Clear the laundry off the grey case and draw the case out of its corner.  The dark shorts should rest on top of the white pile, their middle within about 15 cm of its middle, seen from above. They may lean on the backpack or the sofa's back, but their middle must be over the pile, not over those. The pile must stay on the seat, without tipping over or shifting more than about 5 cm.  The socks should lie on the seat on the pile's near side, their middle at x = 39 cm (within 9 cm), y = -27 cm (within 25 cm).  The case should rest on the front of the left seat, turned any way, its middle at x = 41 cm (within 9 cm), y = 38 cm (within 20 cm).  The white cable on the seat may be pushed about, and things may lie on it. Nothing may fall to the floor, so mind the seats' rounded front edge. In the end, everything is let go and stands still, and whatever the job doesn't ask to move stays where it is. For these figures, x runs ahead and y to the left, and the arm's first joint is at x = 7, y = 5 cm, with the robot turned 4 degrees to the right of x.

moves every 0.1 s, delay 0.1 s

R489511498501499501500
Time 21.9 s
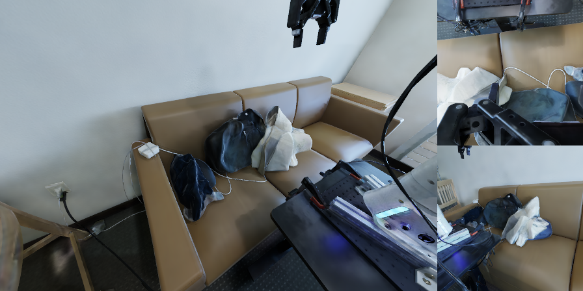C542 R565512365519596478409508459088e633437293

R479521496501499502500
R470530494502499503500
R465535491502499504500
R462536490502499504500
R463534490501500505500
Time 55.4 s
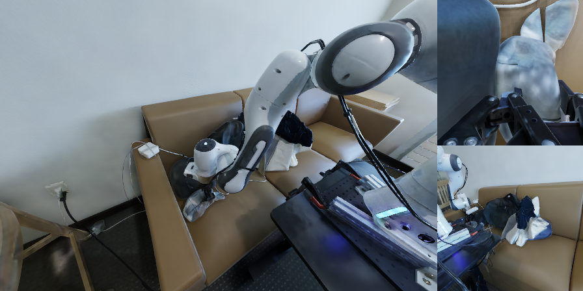C542 R493668336501600500551500414039e566514330

R501509497499500500466
R501508497499500500468
R502508497499500500468
R502508497499500500468
R502508497
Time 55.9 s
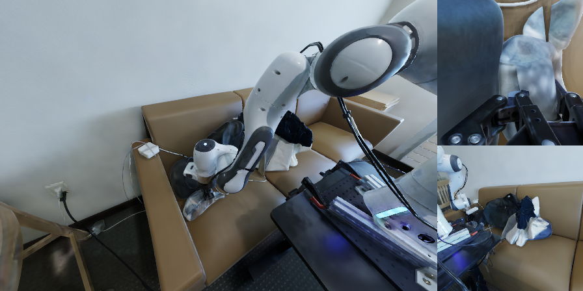C542 R493669337500600501551501414031e566514330

R502508497
R502508497
R502508497
R502508497
R502508497
R502508497
R502508497
R502508497
R502508497
R502508497
R502508497
R505486495
R508465493
R514444493
R521426493
R533417496
R533433497
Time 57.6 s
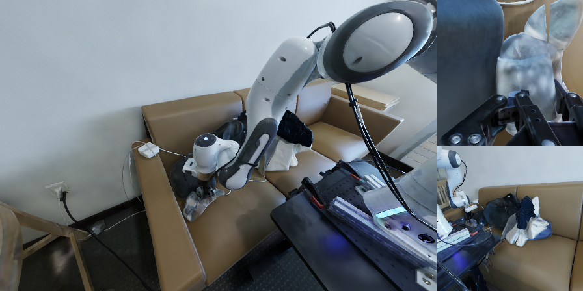C542 R492659336499600501551502414031e567506330

R543436498
R537455496
R530468494
R521479493
R514485492
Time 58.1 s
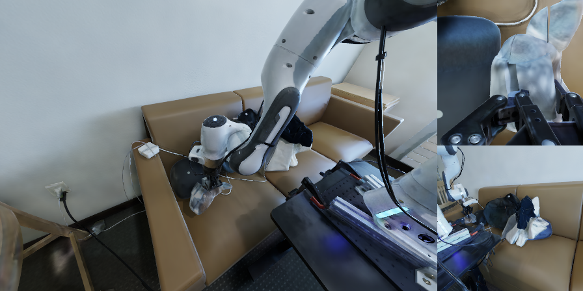C542 R500644337500600501550501414031e572489331

R510488493
R508488494
R507489497
R506491499
R504494500
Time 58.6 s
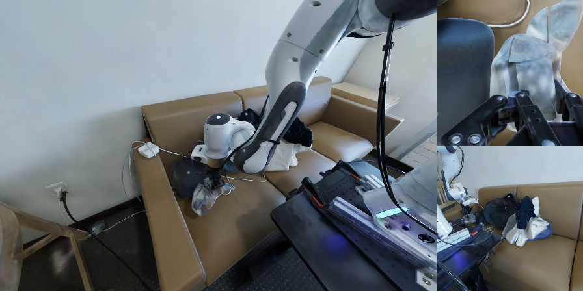C542 R503641336500600500550500414031e574486331

R502498500
hold
R498503499
R497503500
R497503500
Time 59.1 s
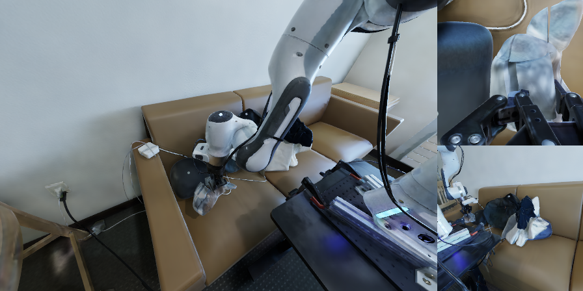C542 R504640336500600500550500414031e575484332

R497503500
R497503500
R497503500
R497503500
R497503500
R497503500
R498503500
R498502500
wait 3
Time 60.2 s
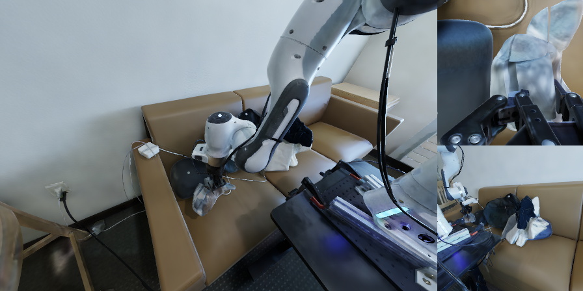C542 R503641335500600500550500414031e575485332

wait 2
R515494505
R528490510
R542485514500499500490
R541483513
R545478513
R548474512501498499490
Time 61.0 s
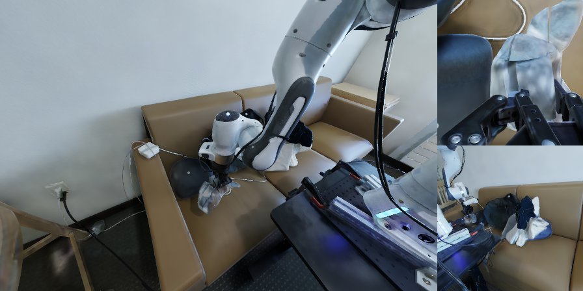C542 R510640339500600500551500414031e577482333

R552472512
R545475509
R546475510
R548475510500498500490
R553474512
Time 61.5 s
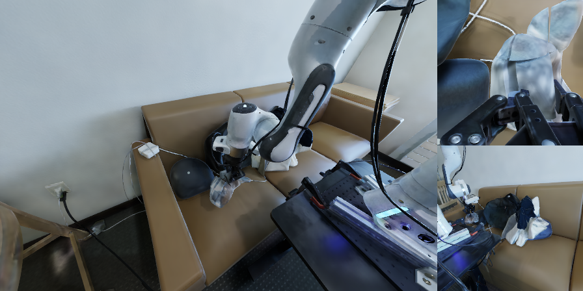C542 R523635343501600500552500414031e584475335

R545477510
R546476510
R547475509500498500490
R551474510
R544477508
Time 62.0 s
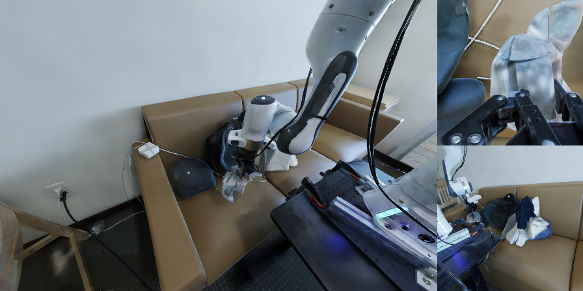C542 R537630348501600500553500415031e591468337

R545476510500498500490
R547476510
R551476511
R543478508500498501490
R544479509
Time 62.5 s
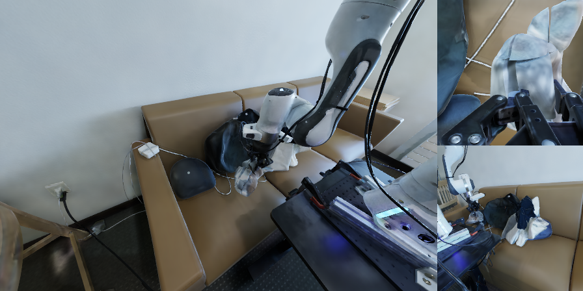C542 R551625353501600499554499416031e600462338

R545479509
R549478511501498501490
R541480508
R543480509
R545481510501498500490
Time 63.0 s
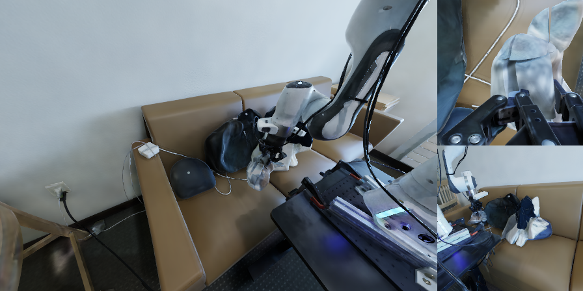C542 R565621358500600499555499417031e609457338

R549481512
R541483510
R542483510500498501490
R543483510
R546483511
